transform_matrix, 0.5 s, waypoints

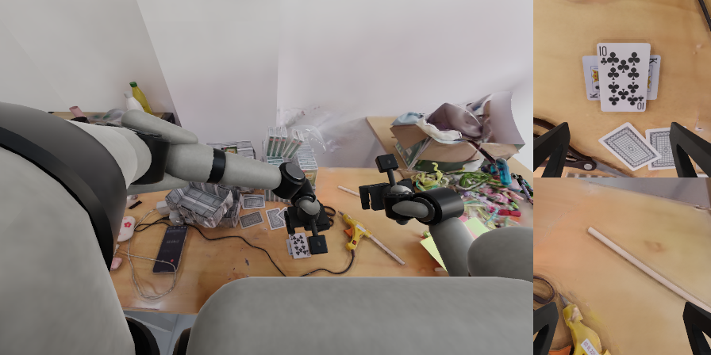R 459 -274 181, 73 -12 -67, 3 -98 21, 89. L 371 -48 100, 0 -1 -100, -12 99 -1, 71. Base. Camera 65 60 658, 69 1 -72, 0 -100 -1
right matrix: 0.684 0.035 0.729 0.459 0.176 -0.977 -0.119 -0.274 0.708 0.209 -0.675 0.181; gripper: 0.089
left matrix: -0.992 -0.125 -0.004 0.371 -0.125 0.992 -0.009 -0.048 0.005 -0.008 -1.000 0.100; gripper: 0.071
base: 0.000 0.000 0.000

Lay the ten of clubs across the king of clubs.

done
